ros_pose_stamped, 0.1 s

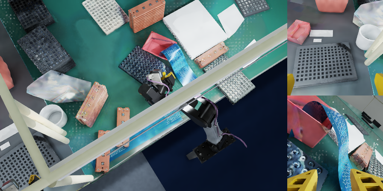R 421 -300 77, 55 -82 -17, -61 -53 59, 35. L 280 477 297, 83 -2 -55, -1 -100 3, 93. Camera 58 72 1349, 25 -16 -96, -53 -85 0
right_pose: {position: {x: 0.4205, y: -0.3003, z: 0.0768}, orientation: {x: 0.754, y: -0.129, z: 0.441, w: 0.469}}
right_gripper: {position: 0.0354}
left_pose: {position: {x: 0.2799, y: 0.4766, z: 0.2972}, orientation: {x: 0.881, y: 0.004, z: 0.474, w: 0.012}}
left_gripper: {position: 0.0930}

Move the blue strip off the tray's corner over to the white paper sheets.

right_pose: {position: {x: 0.4116, y: -0.3057, z: 0.0722}, orientation: {x: 0.754, y: -0.117, z: 0.427, w: 0.486}}
right_gripper: {position: 0.0364}
left_pose: {position: {x: 0.2799, y: 0.4765, z: 0.2973}, orientation: {x: 0.881, y: 0.003, z: 0.474, w: 0.012}}
